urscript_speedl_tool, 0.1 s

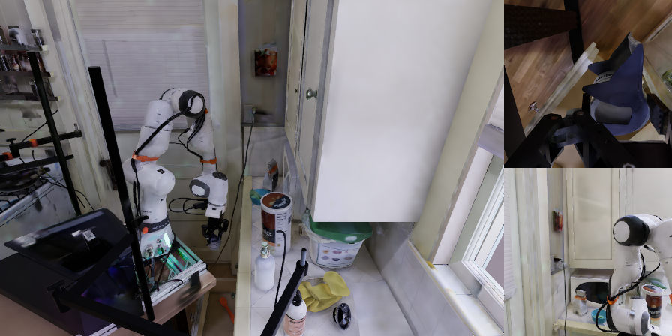R -185 948 1070, -12 98 -13, 79 17 59, 58. Camera 892, 0 46 89, 100 0 0

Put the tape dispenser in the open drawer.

speedl(in_tool([-0.164, -0.062, 0.227, 0.21, -1.08, 0.29]), a=5)
rq_move(202)
